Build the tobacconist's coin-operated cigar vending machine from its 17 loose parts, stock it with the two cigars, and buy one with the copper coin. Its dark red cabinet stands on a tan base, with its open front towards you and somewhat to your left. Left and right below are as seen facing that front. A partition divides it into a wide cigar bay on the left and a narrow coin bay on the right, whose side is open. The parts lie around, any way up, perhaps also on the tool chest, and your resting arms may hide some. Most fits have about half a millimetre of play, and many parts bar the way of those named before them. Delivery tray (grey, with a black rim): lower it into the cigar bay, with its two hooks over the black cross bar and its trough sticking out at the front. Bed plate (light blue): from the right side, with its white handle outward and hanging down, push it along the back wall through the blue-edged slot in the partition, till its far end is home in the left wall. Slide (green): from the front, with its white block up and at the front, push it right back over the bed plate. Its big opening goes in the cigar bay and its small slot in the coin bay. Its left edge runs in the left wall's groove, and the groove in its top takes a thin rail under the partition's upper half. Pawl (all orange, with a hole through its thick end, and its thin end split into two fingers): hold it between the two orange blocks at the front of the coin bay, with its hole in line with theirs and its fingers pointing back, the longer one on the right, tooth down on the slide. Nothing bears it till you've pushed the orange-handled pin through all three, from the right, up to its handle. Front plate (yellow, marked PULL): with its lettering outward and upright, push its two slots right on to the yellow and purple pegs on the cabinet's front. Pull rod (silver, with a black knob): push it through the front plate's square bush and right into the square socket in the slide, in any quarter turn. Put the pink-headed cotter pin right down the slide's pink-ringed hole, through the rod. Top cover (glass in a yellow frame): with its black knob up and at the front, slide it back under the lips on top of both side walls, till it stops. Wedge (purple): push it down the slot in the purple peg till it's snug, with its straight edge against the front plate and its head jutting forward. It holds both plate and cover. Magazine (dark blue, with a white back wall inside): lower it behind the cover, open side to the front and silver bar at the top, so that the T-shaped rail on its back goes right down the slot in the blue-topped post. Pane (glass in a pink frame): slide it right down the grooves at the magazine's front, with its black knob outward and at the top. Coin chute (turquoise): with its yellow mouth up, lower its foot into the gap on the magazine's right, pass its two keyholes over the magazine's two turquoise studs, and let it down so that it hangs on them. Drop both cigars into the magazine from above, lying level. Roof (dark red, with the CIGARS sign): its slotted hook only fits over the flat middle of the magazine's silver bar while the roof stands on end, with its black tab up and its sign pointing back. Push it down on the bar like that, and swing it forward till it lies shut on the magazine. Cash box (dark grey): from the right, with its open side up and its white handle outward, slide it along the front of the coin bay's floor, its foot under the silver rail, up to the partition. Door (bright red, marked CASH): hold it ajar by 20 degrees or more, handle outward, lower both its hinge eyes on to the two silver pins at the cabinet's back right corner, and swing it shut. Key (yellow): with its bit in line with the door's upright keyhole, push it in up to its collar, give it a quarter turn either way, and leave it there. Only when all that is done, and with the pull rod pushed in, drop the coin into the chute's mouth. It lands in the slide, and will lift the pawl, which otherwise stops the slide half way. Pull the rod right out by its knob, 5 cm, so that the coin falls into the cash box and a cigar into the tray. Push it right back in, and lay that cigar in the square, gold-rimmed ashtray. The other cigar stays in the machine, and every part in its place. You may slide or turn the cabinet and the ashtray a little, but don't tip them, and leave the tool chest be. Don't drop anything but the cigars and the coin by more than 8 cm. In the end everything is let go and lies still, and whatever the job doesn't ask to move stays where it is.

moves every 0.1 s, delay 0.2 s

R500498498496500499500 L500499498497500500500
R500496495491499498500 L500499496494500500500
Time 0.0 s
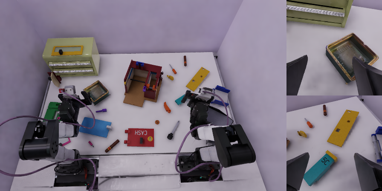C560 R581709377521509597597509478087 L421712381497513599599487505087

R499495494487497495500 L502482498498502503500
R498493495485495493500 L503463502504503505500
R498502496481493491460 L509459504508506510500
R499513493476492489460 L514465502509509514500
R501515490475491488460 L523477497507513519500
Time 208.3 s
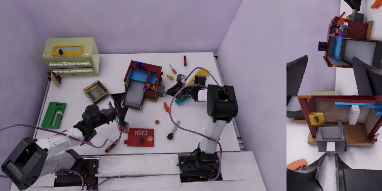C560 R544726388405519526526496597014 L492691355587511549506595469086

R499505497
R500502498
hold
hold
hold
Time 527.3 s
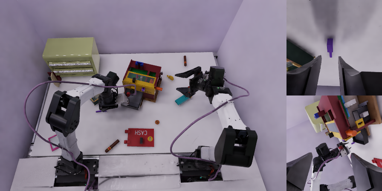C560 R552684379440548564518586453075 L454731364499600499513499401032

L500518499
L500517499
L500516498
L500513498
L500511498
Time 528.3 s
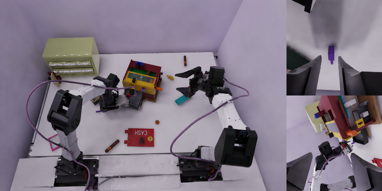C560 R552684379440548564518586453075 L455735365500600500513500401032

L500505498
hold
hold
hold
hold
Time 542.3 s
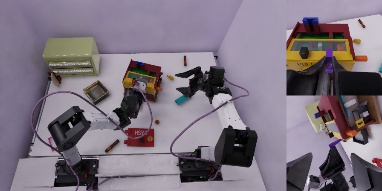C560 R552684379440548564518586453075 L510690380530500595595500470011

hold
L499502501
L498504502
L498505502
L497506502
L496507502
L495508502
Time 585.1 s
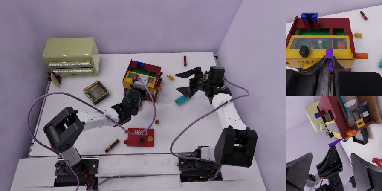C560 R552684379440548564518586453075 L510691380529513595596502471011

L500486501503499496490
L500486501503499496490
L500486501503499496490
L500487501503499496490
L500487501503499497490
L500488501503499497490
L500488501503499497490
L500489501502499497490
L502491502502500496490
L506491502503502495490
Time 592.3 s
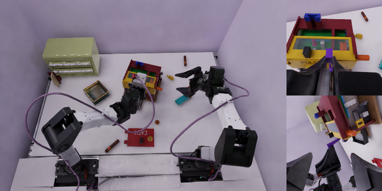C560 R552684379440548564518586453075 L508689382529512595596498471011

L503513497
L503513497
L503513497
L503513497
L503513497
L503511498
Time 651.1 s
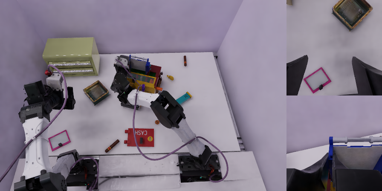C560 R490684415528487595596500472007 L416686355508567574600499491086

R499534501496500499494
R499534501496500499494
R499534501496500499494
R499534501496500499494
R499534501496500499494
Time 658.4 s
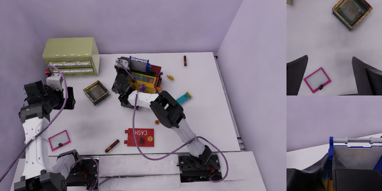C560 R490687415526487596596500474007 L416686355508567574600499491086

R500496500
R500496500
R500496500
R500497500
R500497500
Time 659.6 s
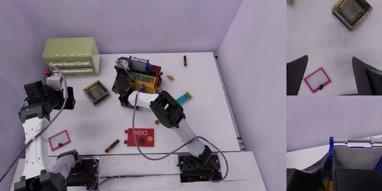C560 R490686415524485596597499475007 L416686355508567574600499491086

R506506499
R506506501
R505506502
R504506503499503500494
R504506504499503500494
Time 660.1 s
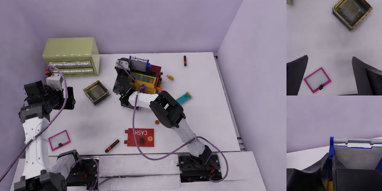C560 R490686415523483596597499477007 L416686355508567574600499491086

R501506503499503500494
R499506502
R498506501498503500494
R497506500
R498506499
R499506498
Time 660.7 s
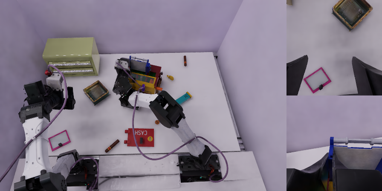C560 R490686415523483596597498476007 L416686355508567574600499491086

R500506496
R500506495
R502506497
R503507498498502501494
R503507499498502501494
R503508500498502501494
R503508500498502501494
R503508500498502501494
R503508500498502501494
R503508500498502501494
R503508500498502501494
R503508500
R503508500
R503507500
R503507500
R503507500
R502506500
R502506500
R502505500
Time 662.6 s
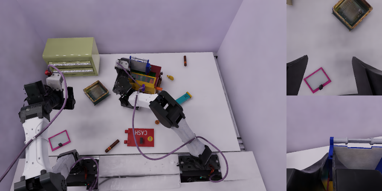C560 R490687415524483596597499476007 L416686355508567574600499491086

R502504500
R502504499
R502504499
R502503500
R501502500
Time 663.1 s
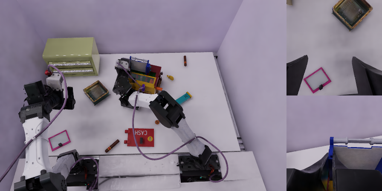C560 R491687415524484596597500476007 L416686355508567574600499491086

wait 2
R500503500
R500505500
R500507500
R500508501
R499510501
R499512501
R499512501
R499510501
R500508501
R500506501
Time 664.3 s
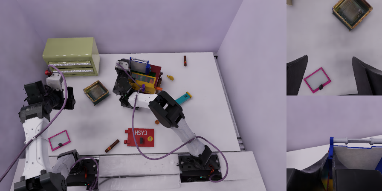C560 R490689415524484596597499476007 L416686355508567574600499491086

R500506501
R500506501
R500506501
R500505501
R500503501
hold
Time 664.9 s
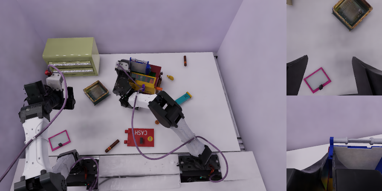C560 R490690415524484596597499475007 L416686355508567574600499491086

hold
R501501500
R501502500
R502503500
R503504499
R504505499
R504506499
R503506500
R503507501
R502506503
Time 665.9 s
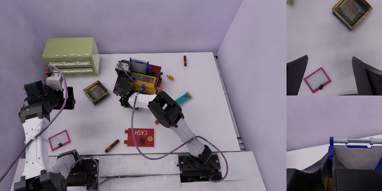C560 R490690415524483596597500476007 L416686355508567574600499491086

R501507504
R499506502
R497507501
R496506500
R495506500
R495506498
R496506497
R497506496
R498506495
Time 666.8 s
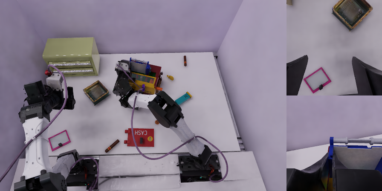C560 R490690415525483595597499475007 L416686355508567574600499491086

R499507496
R500507498
R501508499
R501508500
R500508500
R500508500
R500508500
R500508500
R500508500
R500508500
R500508500
R500508500
R500508500
R500508500
R500508500
R500508500
R500508500
R500508500
R500508500
R500507500498501499494
R500505501498501498494
R499504502497501498494
R499503502496502497494
R499502503496502497494
R498500503495502497494
R499501503496502497494
R499503503496501497494
R499504502497501497494
R499505503498501498494
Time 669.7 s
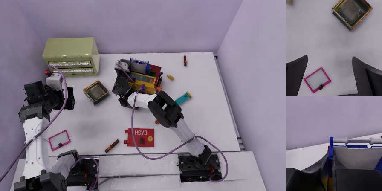C560 R490690415526485595596498474007 L416686355508567574600499491086

R499506503498501498494
R499508502498500498494
R499508502497500497494
R499508502497500497494
R499508503497500497494
R499508503497500497494
R499508502497500497494
R499508502497500497494
R499508503497500497494
R499508503497500497494
R499508503497500497494
R499508503497500497494
R499508502497500497494
R499508502497500497494
R499508502497500497494
R499508502497500497494
R499508502497500497494
R499503501497500497494
R499497499497500497494
R499497499497500497514
R500497499498500497506
R500497499498500498505
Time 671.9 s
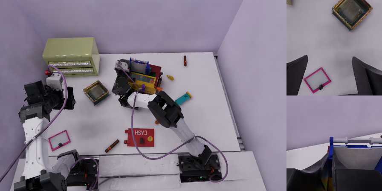C560 R490690415526485595596498473007 L416686355508567574600499491086

R499494498
R498494498
R498493498
R498493498
R499494498
R499493498
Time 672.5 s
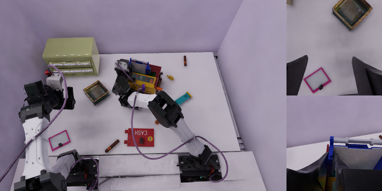C560 R491692415526487596596495473013 L416686355508567574600499491086

R499493498
R499493498
R499493498
R499493498
R500492498
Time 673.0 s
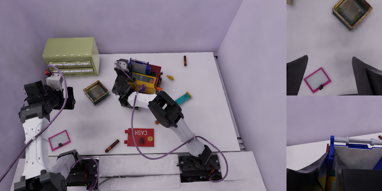C560 R491692415526488596596493473013 L416686355508567574600499491086

R499492498
R499493498
R499493498
R498493499
R498493499
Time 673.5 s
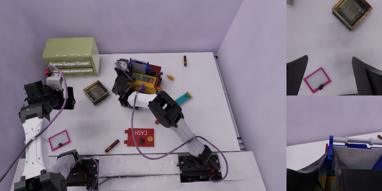C560 R491692415527488596596493472013 L416686355508567574600499491086

R497494499
R496494490 L499508493496505503460
R495495482502500502500 L498515485492509506460
R492498475501499502500 L496523478488514509460
R488502470500498502500 L495529472485517511488
R490501469499498502500 L495533469482519511492
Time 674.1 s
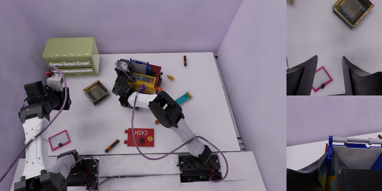C560 R491691414526487596596494473013 L415687354508569572599502488046

R491499470498498502500 L495536467481520511500
R493496476498497503500 L494536465480521511500
R496495481497496503500 L493535464480522511500
R494496484497495503540 L492534463480522511500
R491499485496493502540 L491533463480522511500
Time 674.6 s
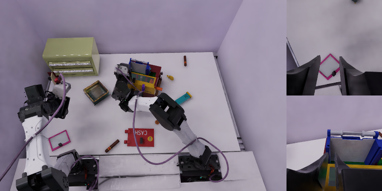C560 R491689406525489596597499474013 L412697344510582556593512466036

R489503485496491502540 L490533461480521511500
R488506484495490502537 L489532461479521511500
R489504484494488503532 L488531460479522511500
R489500484494487504518 L487530460478522511500
R492498482494486506500 L486528459478523511500
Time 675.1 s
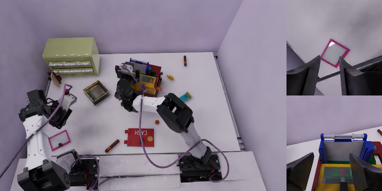C560 R495685403523493597597504477086 L409707334509593537581515443036

R494497482494485507500 L486527459478523511500
R497501483493485508500 L485525460478524510500
R498504485492486508500 L485524461478523510500
R499508487491486508500 L486521469482520508500
R502510490491487508500 L488519476486516507500
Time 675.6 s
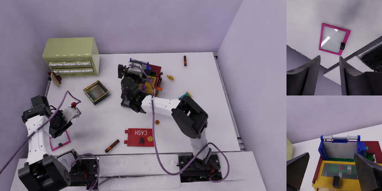C560 R498677396512499599598515488087 L403716324503599516562511423036

R505514492490487508500 L495521477487511503500
R505515492490488508500 L500524477487508500500
R504516492489488509500 L502520481489505499500
R504517493489488509500 L502513485492503499500
R505518493488488510500 L500505490495502500500
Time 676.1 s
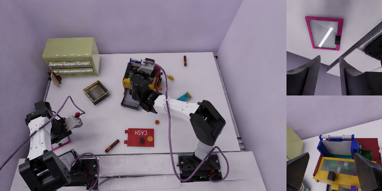C560 R505674394503506600596528496087 L402723317500600503552503414036

R506520494487488510500 L500503491496502500500
R505520494487489511500 L501503490495502499500
R504521493486489511500 L502503489495501499500
R504522493486489511500 L502503490496501499500
R505522493486489511500 L502502492496501499500
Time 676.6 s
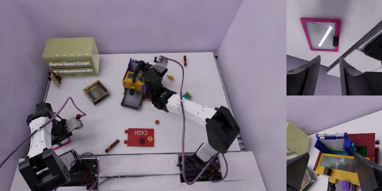C560 R512673393494515599591541499087 L401724317499600503551503414036

R506521493486490512500 L502501493497500499500
R505521493486490512500 L502500495
R504520493486490512500 L502500497
R503520493486491512500
R502520492486491512500
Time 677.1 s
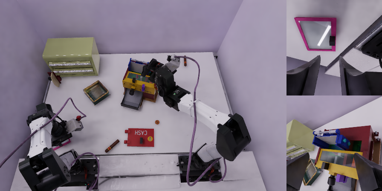C560 R520674391485524596583556499087 L401725315500600500550500413036

R501520492486491512500
R501520491486491512500
R501520491485491512500
R501520490485491513500
R501519490484491513500
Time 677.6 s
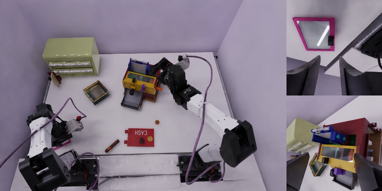C560 R528676390476533591572569494087 L401725315500600500550500413036

R502519489484491514500
R503518489484491514500
R503517488484491515500
R502517488484491515500
R501516488484491515500
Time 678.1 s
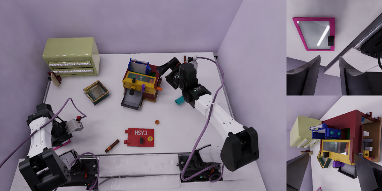C560 R535677387468540586560578486087 L401725315500600500550500413036

R501516487484491515500
R501516486483491516500
R501515485483491516500
R501514484483491518500
R502513483482491519500
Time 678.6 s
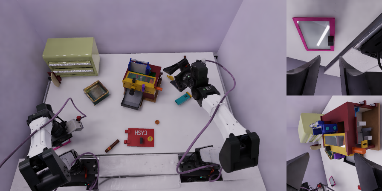C560 R541679385459545579548585476087 L401725315500600500550500413036

R504513482481491520500
R504511482481491520500
R499511485484491517500
R497511489487492513500
R496511493490493510500
